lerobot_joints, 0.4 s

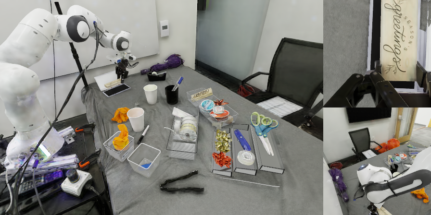R joints 41 58 2 -68 9 108 22, 466 492 69, -34 -7 -94, -27 96 3, 52. Camera 256 -729 628, 33 75 -57, 90 -44 -7
{"j1.pos": 41.4, "j2.pos": 58.1, "j3.pos": 2.0, "j4.pos": -67.5, "j5.pos": 9.0, "j6.pos": 108.0, "j7.pos": 21.5, "grip.pos": 59}

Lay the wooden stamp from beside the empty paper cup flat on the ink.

{"j1.pos": 42.3, "j2.pos": 60.8, "j3.pos": 0.9, "j4.pos": -63.8, "j5.pos": 8.7, "j6.pos": 106.9, "j7.pos": 23.9, "grip.pos": 14}
